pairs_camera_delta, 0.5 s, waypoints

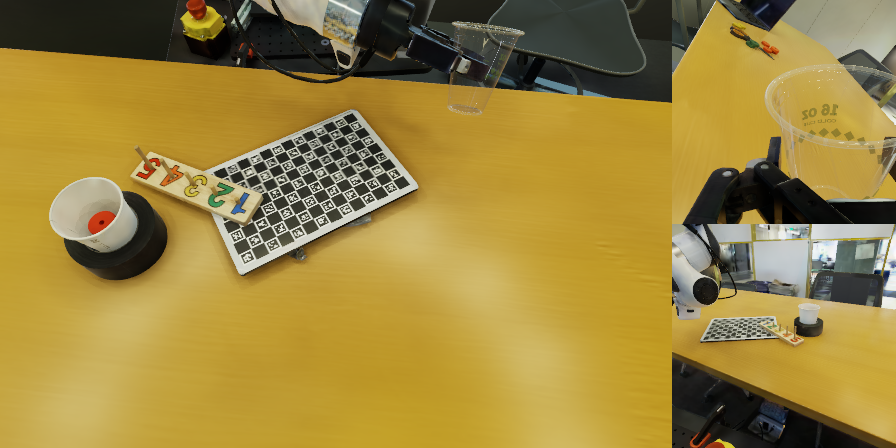R 198 -213 538, 92 40 -1, -23 50 -84, 72. Camera 543, 1 -45 -90

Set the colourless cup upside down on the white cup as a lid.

position x=-132 y=+12 z=-78 rotation rx=-37.5 ry=-9.4 rz=+1.2 grip=+1
